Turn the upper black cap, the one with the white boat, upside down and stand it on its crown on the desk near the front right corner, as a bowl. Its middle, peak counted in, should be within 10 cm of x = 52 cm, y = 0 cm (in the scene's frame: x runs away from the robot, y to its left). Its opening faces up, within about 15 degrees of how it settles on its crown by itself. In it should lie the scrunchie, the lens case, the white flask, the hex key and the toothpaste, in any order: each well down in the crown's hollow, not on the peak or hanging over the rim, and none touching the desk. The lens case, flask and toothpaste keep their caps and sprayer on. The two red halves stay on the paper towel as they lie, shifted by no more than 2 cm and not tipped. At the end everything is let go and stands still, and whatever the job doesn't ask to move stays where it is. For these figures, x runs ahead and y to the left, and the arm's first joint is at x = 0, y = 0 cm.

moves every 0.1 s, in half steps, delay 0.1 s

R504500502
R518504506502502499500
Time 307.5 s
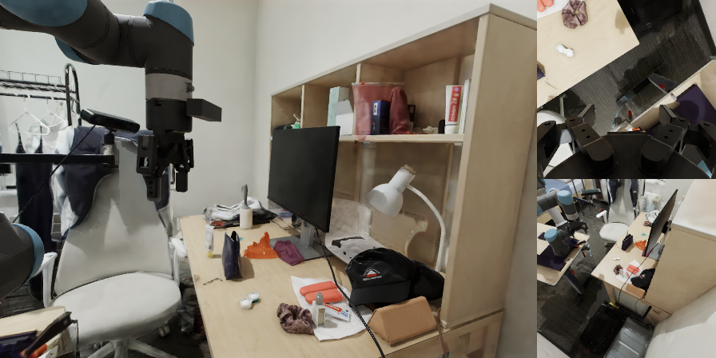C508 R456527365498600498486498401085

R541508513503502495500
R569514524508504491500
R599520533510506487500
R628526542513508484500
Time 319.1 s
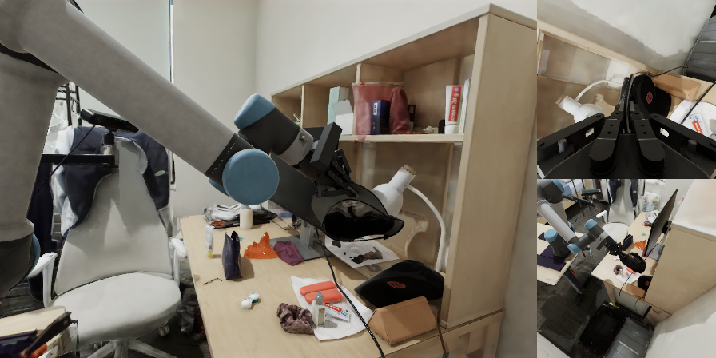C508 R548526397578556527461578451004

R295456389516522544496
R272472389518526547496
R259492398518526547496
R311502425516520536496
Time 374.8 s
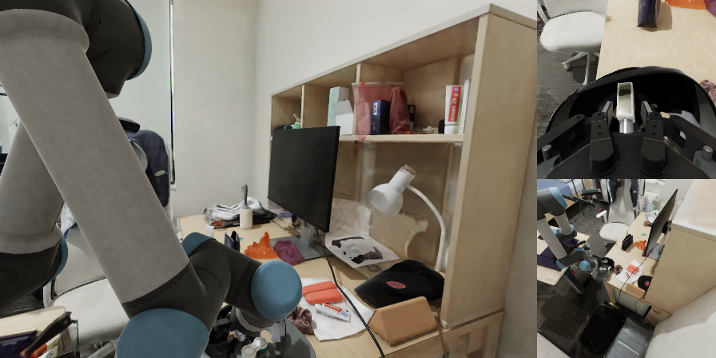C508 R485605388474570566593501537040

R511470473
R516466469
R514470473
R516468472
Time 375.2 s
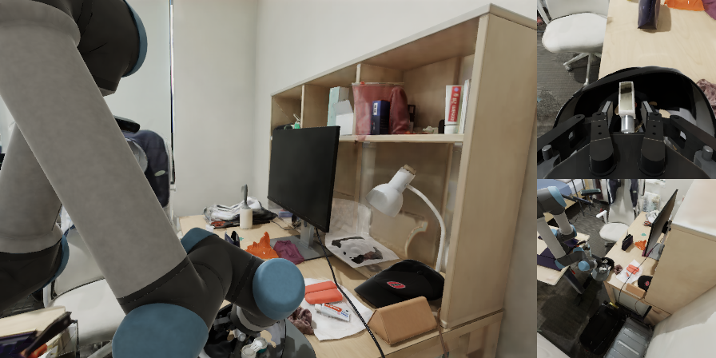C508 R485602385473570566593501537040

R516466469
R517464468
R517464468
R516462466
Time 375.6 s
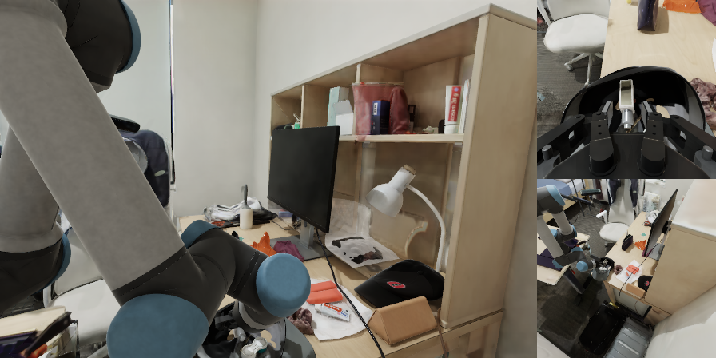C508 R487599382473570566593501537040

R516462466
R518460465
R516462466
R514470473
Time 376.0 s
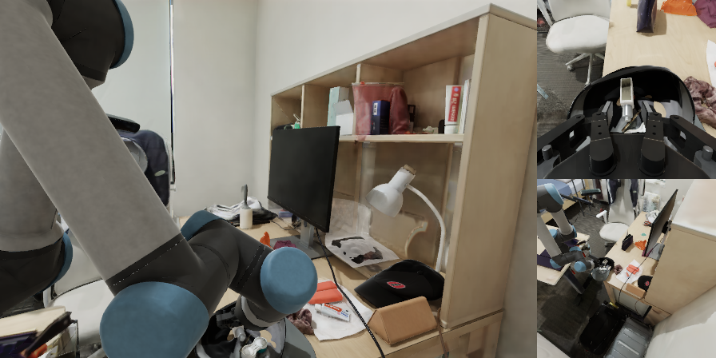C508 R488595379473570566593501537040

R510478481
R508486488
R506490492
R505494493
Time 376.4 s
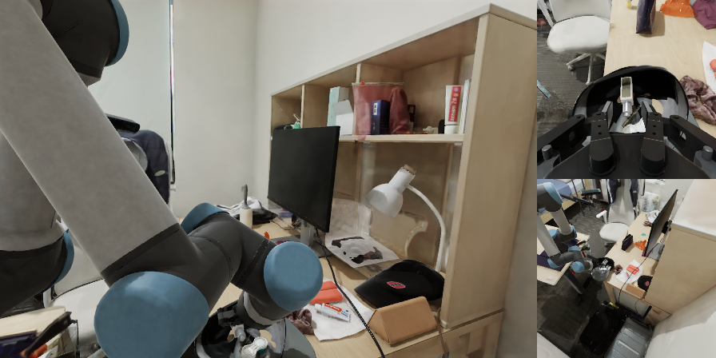C508 R489593376473570566593501537040

R505496496
hold
hold
hold
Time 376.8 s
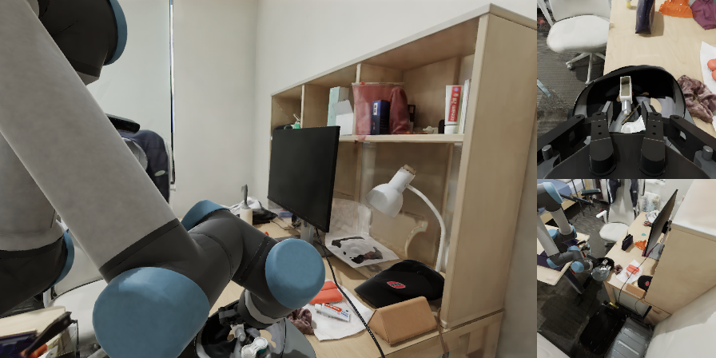C508 R490592375474571566593500537040

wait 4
R497502503
R497502503
R497502503
R504504502497494497500
R528508506490482490500
R563514510479466481500
R607518523466446468500
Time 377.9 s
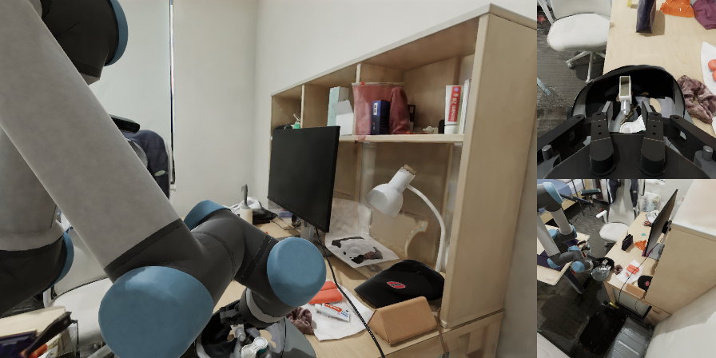C508 R491592376473572564592500539040

R652518543456428456500
R689512570448414447500
R716502602442406439500
R726488633441404434500
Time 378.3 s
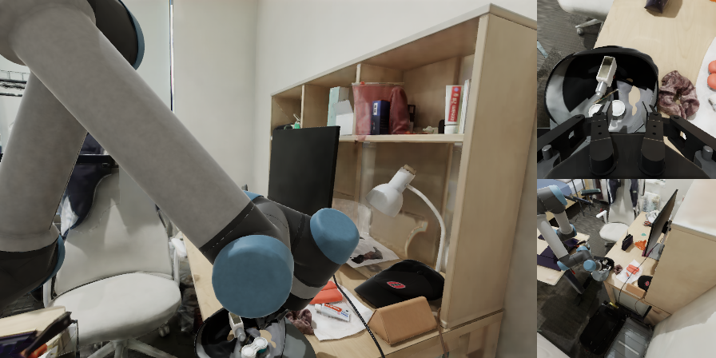C508 R506595380471585543578495563040

R675486615454428447500
R665474631457432447500
R645468639462440451500
R628464638468444454500
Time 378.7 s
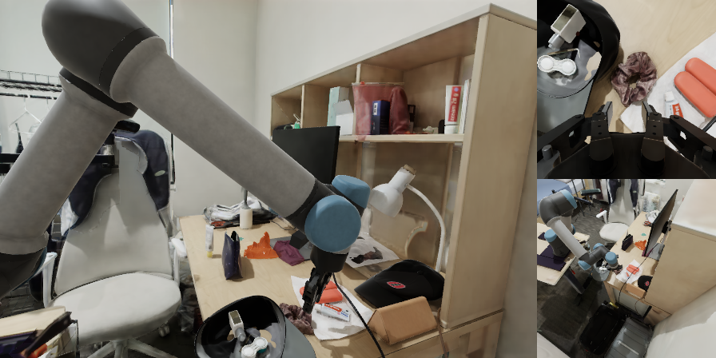C508 R530594394483597515550495586040

R600466619474456462500
R567474585481470474500
R540482552489482483500
R523490528494490492500
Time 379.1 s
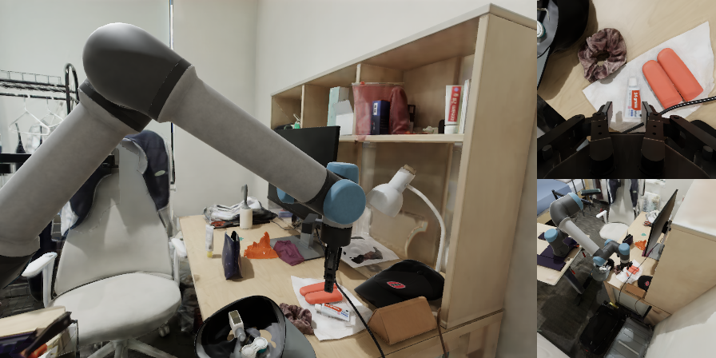C508 R542590409497600502532499595040

R513494513496496495500
R507496505
R504498502
hold
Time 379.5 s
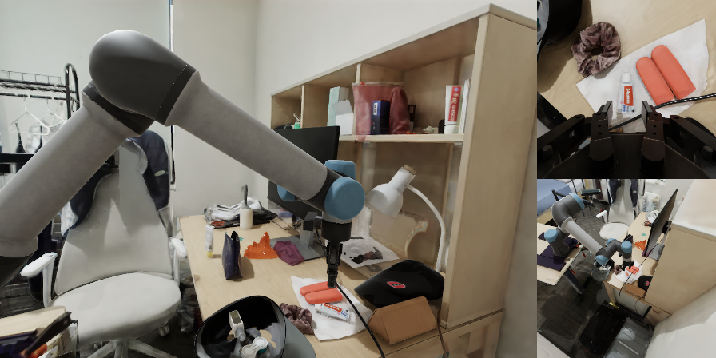C508 R544589411500600500529500596040

hold
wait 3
R496542501
R486618501501502502500
R478656502
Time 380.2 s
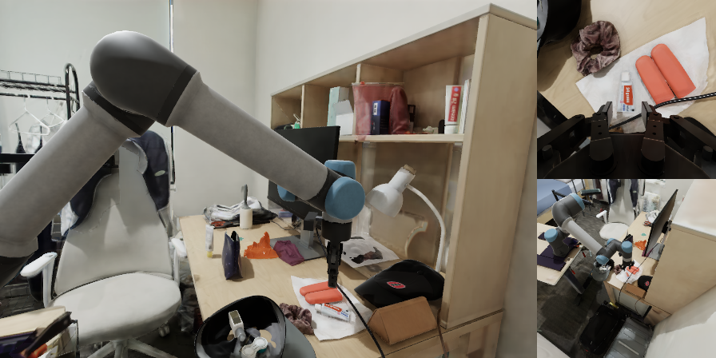C508 R544590411500600499529500596040

R478640502
R483600501
R487560500
R491530502
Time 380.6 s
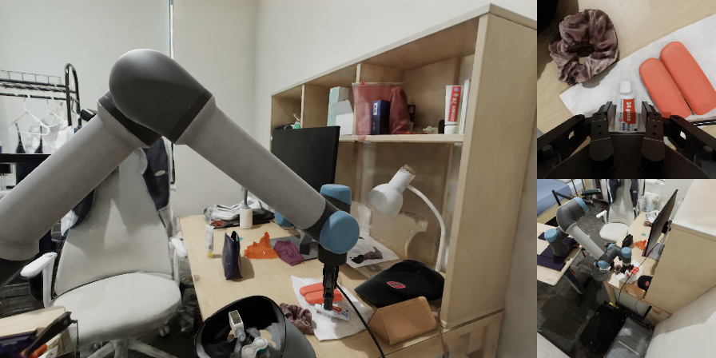C508 R543606412500600500530500595040

R493516501
R496508501
R496504501
hold
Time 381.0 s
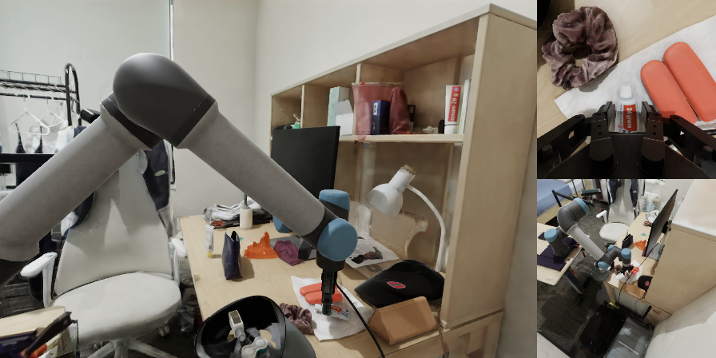C508 R542609412500600500530500595040

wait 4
R502502499
R502508499
R502508499500502500460
R502508499500502500460
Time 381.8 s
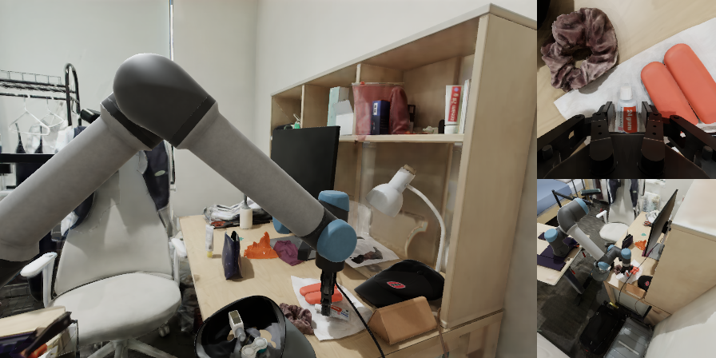C508 R542609412499600500530500595040

R502506499500502500460
R502504499
R502504499500500500469
R500502500500500500473
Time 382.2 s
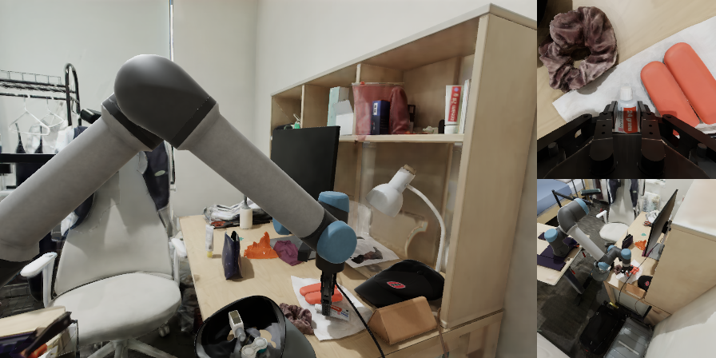C508 R542610412500600500531500595027

R500494500500500500473
R500486500500500500473
R500476500
R500464500
R502452499
R503444500
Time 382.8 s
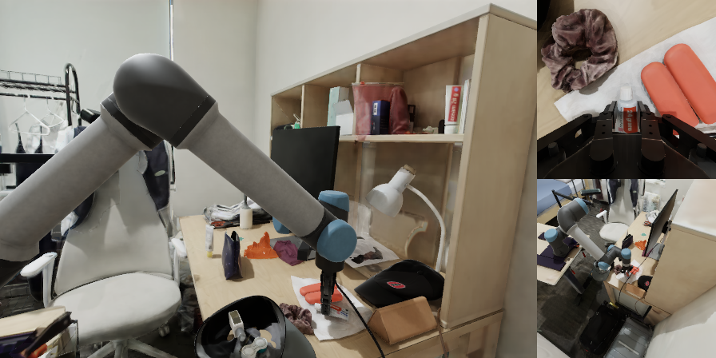C508 R541609412499600500531500595027

R503448500
R504446502
R504444502
R506440501
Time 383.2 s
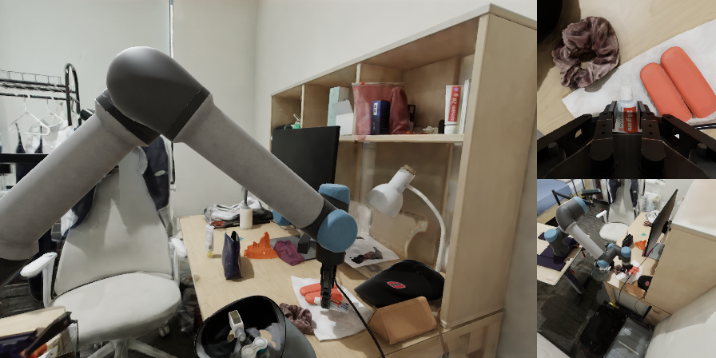C508 R541604412499600500531501595027

R506438501
R506444501
R504456502
R504466502
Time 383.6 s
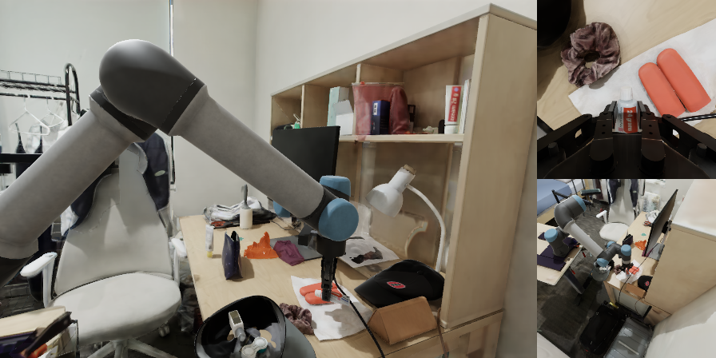C508 R541599412499600500531501595027

R504476502
R504480502
R506484501
R506484501
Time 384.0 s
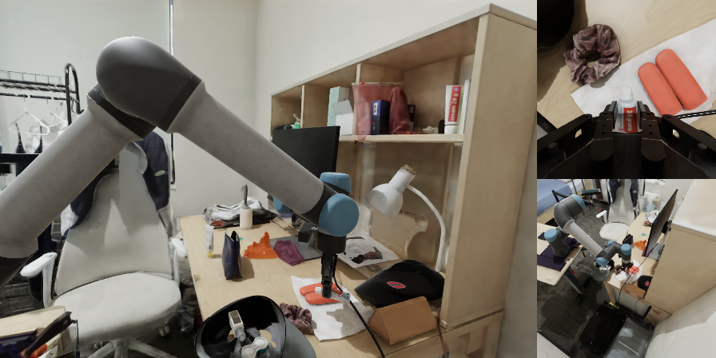C508 R541597412499600500531501595027

R503486500
R503488500
R502494499
hold
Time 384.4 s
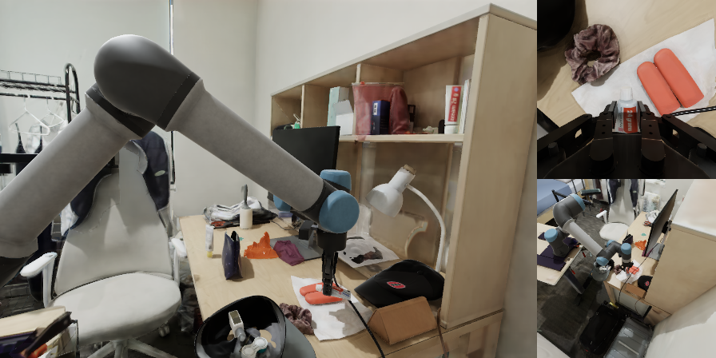C508 R542595412500600500531500595027

hold
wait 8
R492500496500504500490
R474494480500512500490
R446484459500526500490
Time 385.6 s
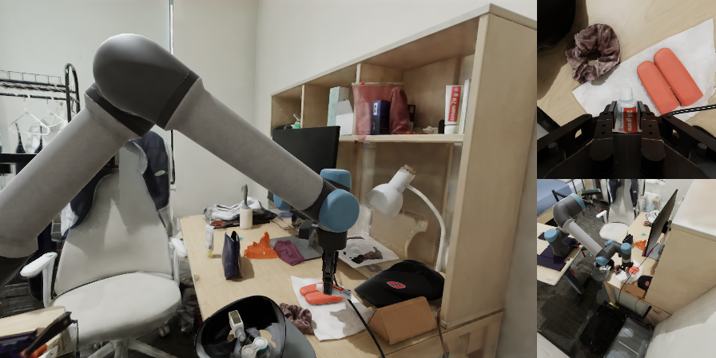C508 R542595412500600500531500595027

R413470435500542500490
R377460410500558500490
R340456390500570500490
R309460377499580498490
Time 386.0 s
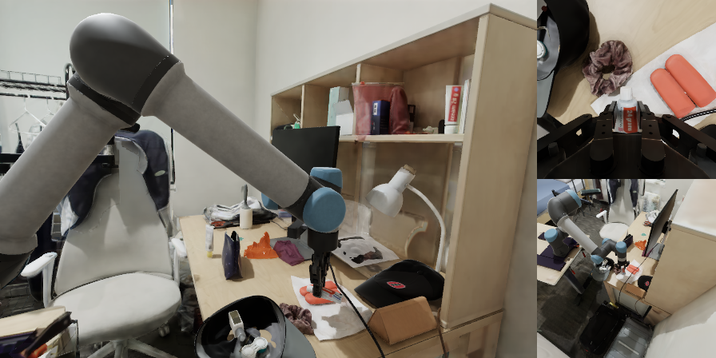C508 R532593405499600500545500589027

R287466372499586498490
R275476374499588498490
R323486404499566498490
R328494413500564500490
